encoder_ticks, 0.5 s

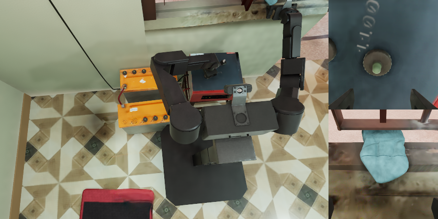R joints -47 35 11 -76 -37 -1 57, 647 -401 938, 89 0 -47, 0 -100 1, 99. L joints 69 -11 -101 83 70 2 -72, 404 -28 672, 1 -2 -100, -97 -26 0, 56. Camera -165 293 1837, 29 -2 -96, -8 -100 0
1513,2451,2175,1185,1631,2040,2696,99,2829,1925,895,2992,2848,2065,1229,56

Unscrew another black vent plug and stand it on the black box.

1513,2451,2175,1185,1631,2040,2696,100,2863,1792,830,3121,2805,1952,1274,58
